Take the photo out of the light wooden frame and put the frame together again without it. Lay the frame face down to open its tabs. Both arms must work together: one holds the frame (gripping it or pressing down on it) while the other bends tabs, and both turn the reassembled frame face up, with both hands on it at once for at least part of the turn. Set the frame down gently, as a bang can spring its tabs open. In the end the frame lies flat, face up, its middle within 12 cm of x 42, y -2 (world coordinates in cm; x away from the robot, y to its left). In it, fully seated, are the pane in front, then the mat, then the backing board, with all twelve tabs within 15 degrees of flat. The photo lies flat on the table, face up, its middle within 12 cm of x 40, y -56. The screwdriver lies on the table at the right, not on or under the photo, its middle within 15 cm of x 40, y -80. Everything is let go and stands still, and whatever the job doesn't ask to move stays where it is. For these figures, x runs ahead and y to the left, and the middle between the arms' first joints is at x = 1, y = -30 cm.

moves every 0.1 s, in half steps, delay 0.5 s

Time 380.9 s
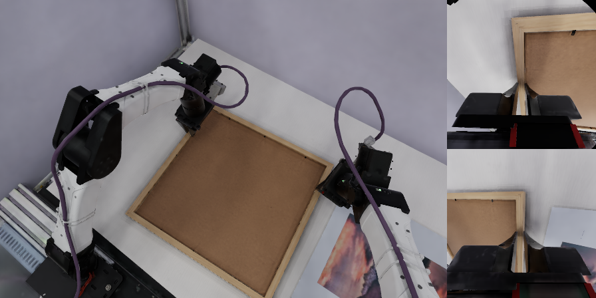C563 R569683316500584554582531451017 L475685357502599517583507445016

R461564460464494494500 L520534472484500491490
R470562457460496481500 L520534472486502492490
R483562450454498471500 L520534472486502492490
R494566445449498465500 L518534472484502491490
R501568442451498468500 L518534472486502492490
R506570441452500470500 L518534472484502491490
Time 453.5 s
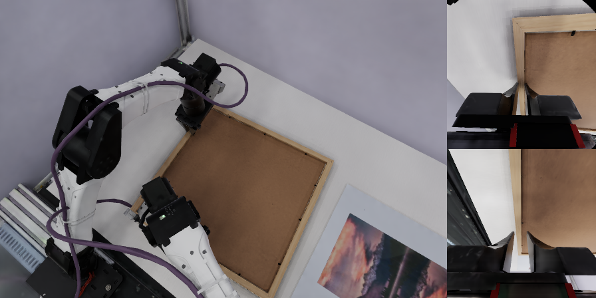C563 R482679277490599507550499586031 L475685358503598518585507447016

R436462553552498529500 L489548472483502508490
R444458553547500525500 L489548472483502508490
R451458551542500522500 L489548472483502508490
R457462542538500521500 L489548472483502508490
R462466533533500517500 L489548472483502508490
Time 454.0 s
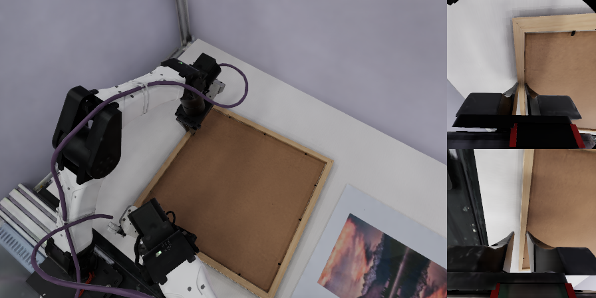C563 R470678278473592530546485588031 L475685358503598518585507447016

R465464530531500515500 L489548472483502508490
R467462528529500514500 L489548472483502508490
R470464527527500514500 L489548472483502508490
R471468523528500512500 L489548472483502508490
R473468522524500511500 L489548472483502508490
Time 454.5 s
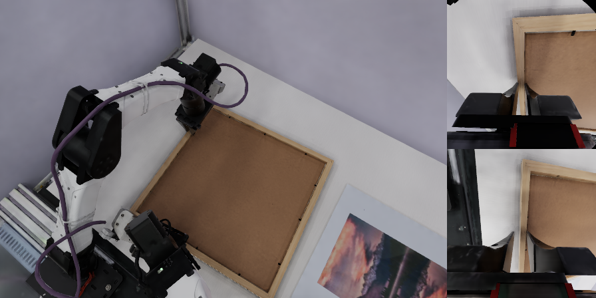C563 R464681282464583543547476585031 L475685358503598518585507447016

R478468519523500508500 L489548472483502508490
R480468519519500507500 L489548472483502508490
R483470516515500506500 L489548472483502508490
R486470513513500506500 L489548472483502508490
R486470513513500506500 L489548472483502508490
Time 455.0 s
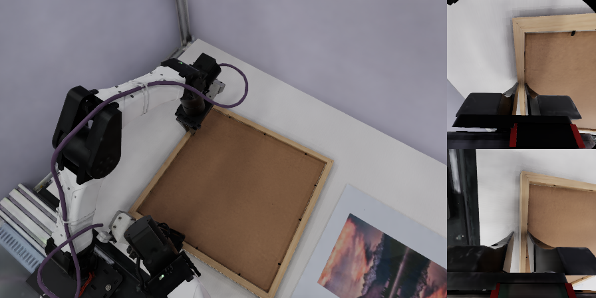C563 R462682284462579548548472583031 L475685358503598518585507447016

R489472511512500503500 L489548472483502508490
R492476508510500503500 L489548472483502508490
R496480505508500502500 L489548472483502508490
R501484504 L489548472483502508490
R501488502 L489548472483502508490
